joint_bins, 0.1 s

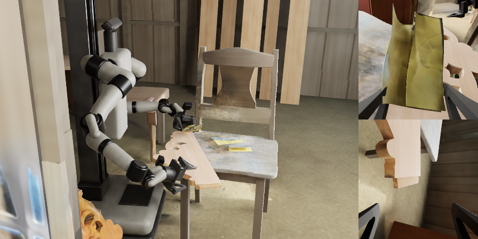R joints 20 61 25 -80 -43 -69 -1, 377 -420 79, 69 60 -40, 42 11 90, 86. L joints 42 22 17 -138 8 17 -76, 332 96 72, 33 -91 -23, -91 -38 19, 63. Camera 479 -1818 827, -9 93 -34, 100 10 0

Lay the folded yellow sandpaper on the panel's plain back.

128 128 128 128 128 128 128 243 120 132 117 130 124 132 135 159
